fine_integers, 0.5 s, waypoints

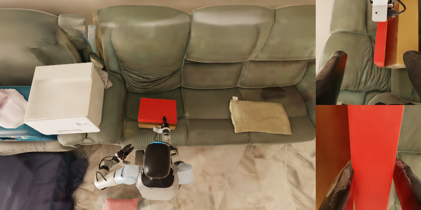R 364 -42 601, 93 11 -36, 37 -4 93, 39. L 144 187 677, 70 -71 -8, -18 -7 -98, 69. Camera 69 10 1797, 33 0 -95, 3 -100 1
36392,-4210,60125,14790,15308,11258,3926,14386,18697,67707,-9444,18193,-18104,6869

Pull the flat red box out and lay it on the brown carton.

33665,-4698,59119,16055,16218,10397,6154,14408,18678,67701,-9444,18171,-18110,6880
